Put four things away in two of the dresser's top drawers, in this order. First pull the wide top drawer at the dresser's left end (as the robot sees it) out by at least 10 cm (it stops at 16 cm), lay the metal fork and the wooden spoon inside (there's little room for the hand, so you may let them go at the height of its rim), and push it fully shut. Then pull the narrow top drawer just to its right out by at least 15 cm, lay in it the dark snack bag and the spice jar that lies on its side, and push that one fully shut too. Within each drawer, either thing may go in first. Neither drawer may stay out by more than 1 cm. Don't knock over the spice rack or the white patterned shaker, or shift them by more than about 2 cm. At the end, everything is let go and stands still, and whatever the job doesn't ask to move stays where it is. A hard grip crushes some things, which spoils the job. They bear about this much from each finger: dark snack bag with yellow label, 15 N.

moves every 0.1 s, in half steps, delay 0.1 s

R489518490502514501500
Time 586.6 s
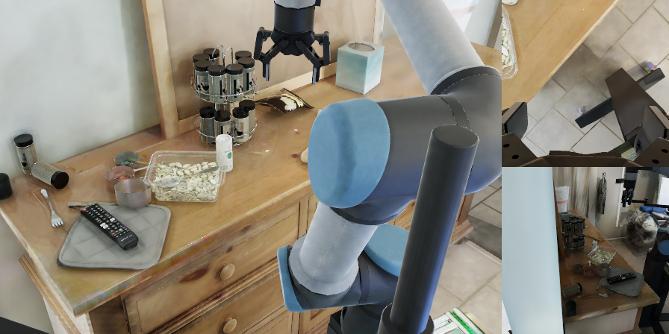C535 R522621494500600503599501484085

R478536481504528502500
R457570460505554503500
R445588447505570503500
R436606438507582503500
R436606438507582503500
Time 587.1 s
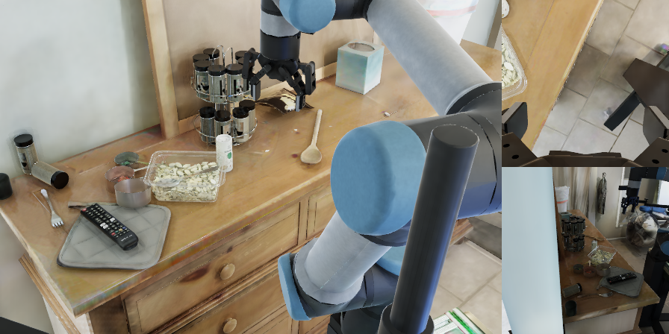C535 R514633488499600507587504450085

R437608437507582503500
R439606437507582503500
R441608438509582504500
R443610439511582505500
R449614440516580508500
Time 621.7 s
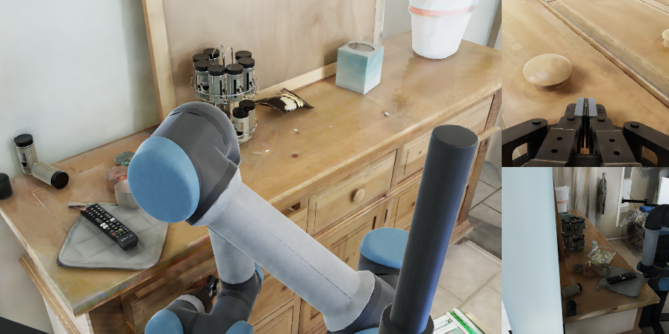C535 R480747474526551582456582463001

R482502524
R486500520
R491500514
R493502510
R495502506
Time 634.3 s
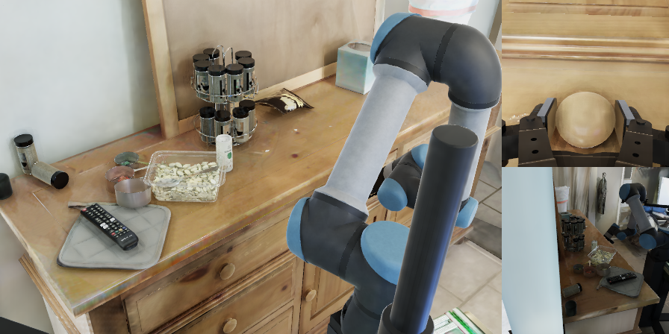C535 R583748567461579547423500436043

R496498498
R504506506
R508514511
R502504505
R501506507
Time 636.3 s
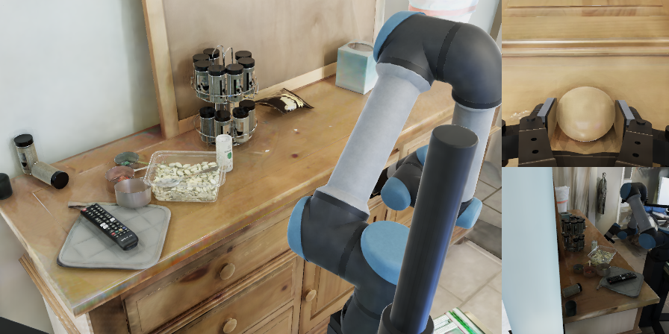C535 R585747565459578547422497438043

R495518520503494490500
R493518519503494490500
R490520520503494490500
R495516515503494490500
R490522520503494490500
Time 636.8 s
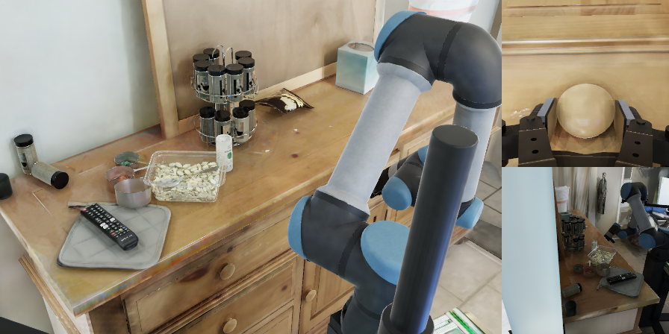C535 R585746565458577547421496438043

R492524521503494488500
R490524520502492486500
R490524520503492488500
R490522520503494488500
R491526524504492487500
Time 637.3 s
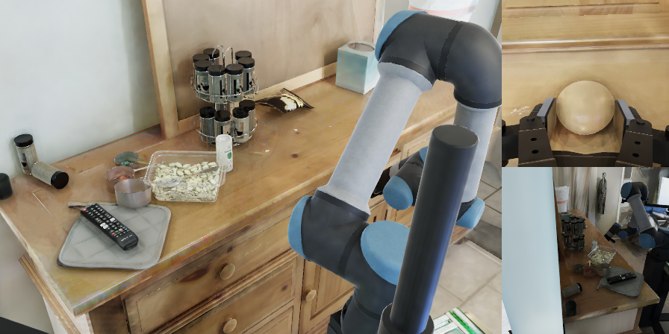C535 R585746564457577548421494439043

R489526523503492484500
R486526524504490482500
R490526522503492484500
R487524523503492484500
R485528526504490482500
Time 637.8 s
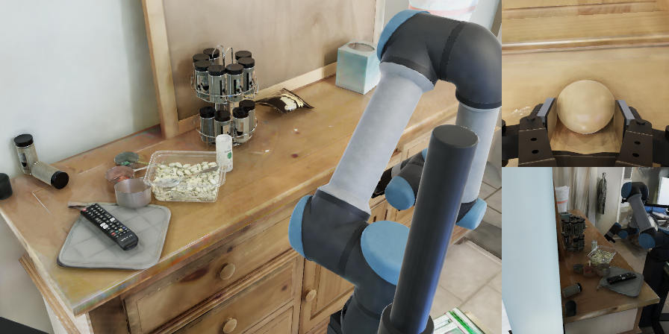C535 R586745564456576548421492440043

R487530527503490479500
R483532525504488478500
R489530519503492484500
R493530523504492482500
R490534520502492481500
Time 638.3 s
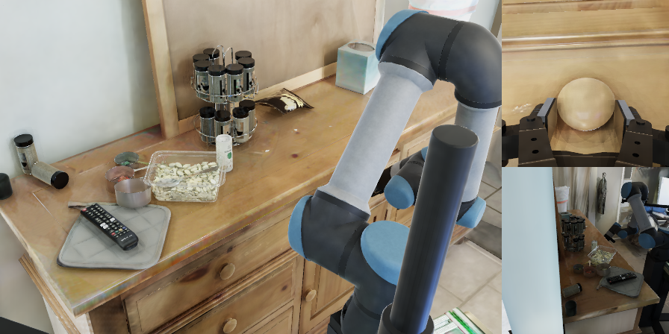C535 R585745565457576548421494438043

R495530515502494487500
R493542519502492483500
R497532512499494488500
R498536514500494487500
R498538513498494486500
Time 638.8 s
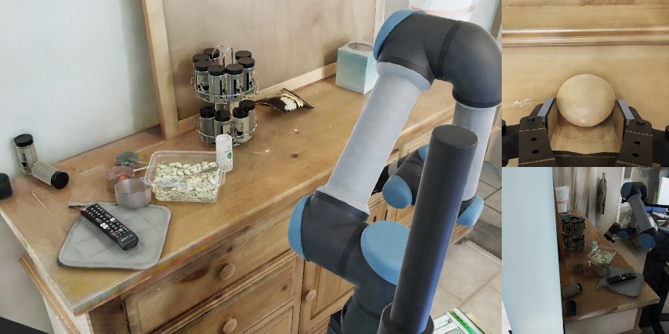C535 R584744566457576549422495438042

R497546512499494484500
R498538508498494486500
R506550510497496483500
R504536502497498488500
R501510498
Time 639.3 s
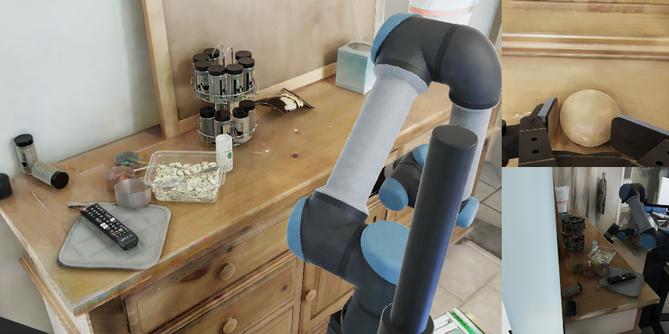C535 R584747568459578548423499436042

R503526499496498494500
R501512498
R501524498
R496504498
R496504498
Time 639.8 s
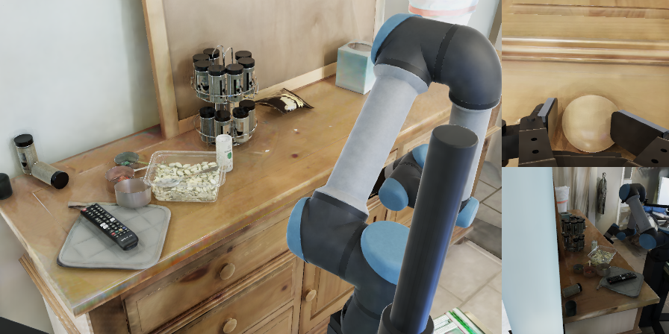C535 R584749567461579547423500436042

R496504498
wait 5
R498500499500500500532
R499500497500500500532
R499498497500502500530
R498498495500502500519
R500496496502500501507
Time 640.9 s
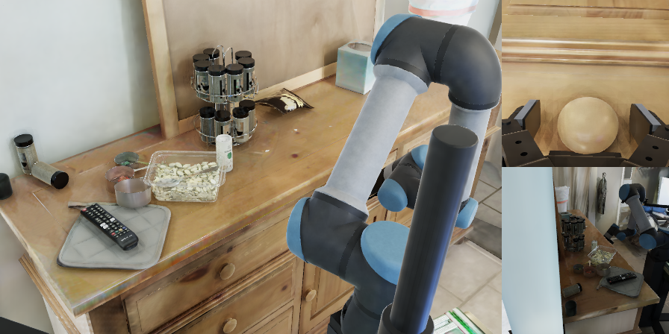C535 R584749567461579547423500436070

R500496496
R503496499
hold
R504496502
R504496502
R502496501
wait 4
R501500503500500500475
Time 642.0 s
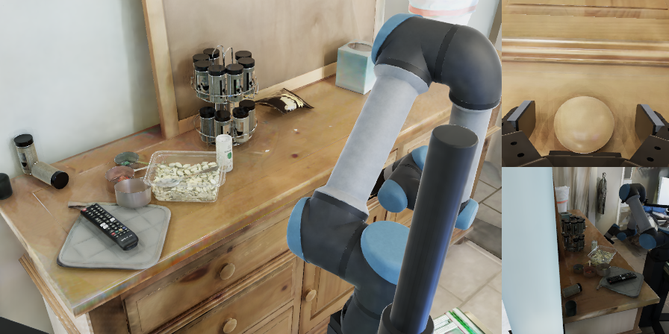C535 R583749566460579547423500436074

R500500504500500500475
R500500504500500500477
R499500502500500500491
hold
hold
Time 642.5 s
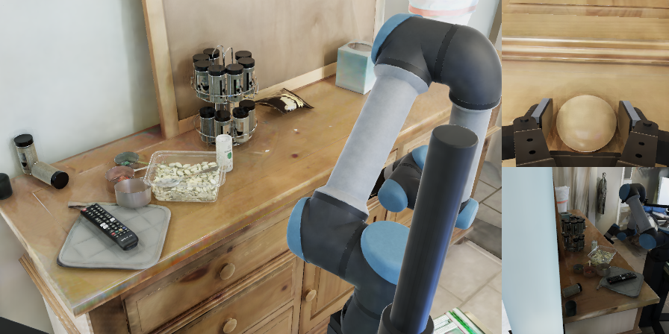C535 R584749567460579548423500436049

R499500502500500500495
R500500500500500500495
R500500500498500499495
R499498497
hold
hold
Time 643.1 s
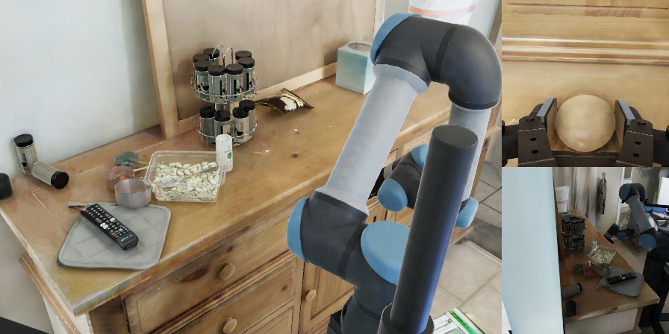C535 R583748567461579547423500436043

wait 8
R504500491
R510500483
R525500467
R532500456
R543500443
R546500440
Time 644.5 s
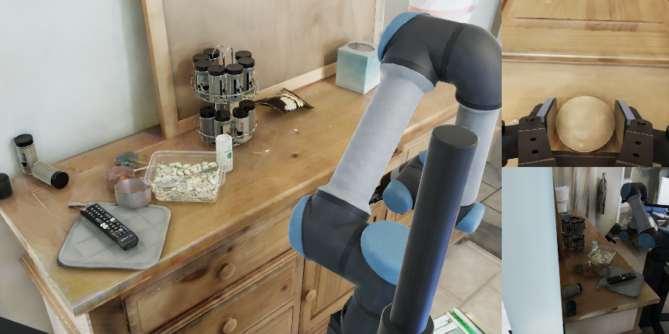C535 R588748561461579547423500436043

R548500437
R547500438
R548500437
R547500438
R548500437
